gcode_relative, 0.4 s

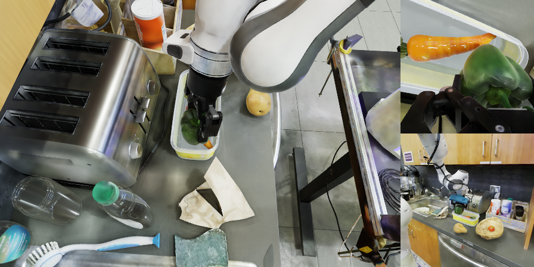R 525 93 92, 16 25 -96, -38 91 18, 77. Camera 497 376 607, 3 -46 -89, -100 -7 0

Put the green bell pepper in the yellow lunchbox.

G91 G1 X-0.2 Y0.2 Z-8.2 A0.0 B0.0 C0.0 S36.3
